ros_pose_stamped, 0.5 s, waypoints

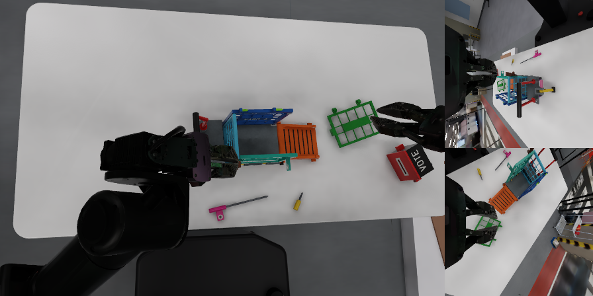R 486 -307 180, 41 37 -83, 69 -72 2, 23. L 369 57 228, 3 -71 -71, 100 4 0, 0. Camera 300 194 843, 15 -18 -97, -3 -98 18
right_pose: {position: {x: 0.4857, y: -0.3071, z: 0.1795}, orientation: {x: -0.886, y: -0.361, z: -0.274, w: 0.099}}
right_gripper: {position: 0.0230}
left_pose: {position: {x: 0.3686, y: 0.0569, z: 0.2281}, orientation: {x: 0.641, y: 0.666, z: -0.265, w: 0.276}}
left_gripper: {position: 0.0000}

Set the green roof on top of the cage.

right_pose: {position: {x: 0.5296, y: -0.4130, z: 0.0625}, orientation: {x: -0.950, y: -0.171, z: -0.262, w: -0.006}}
right_gripper: {position: 0.0233}
left_pose: {position: {x: 0.3685, y: 0.0568, z: 0.2280}, orientation: {x: 0.641, y: 0.666, z: -0.265, w: 0.276}}
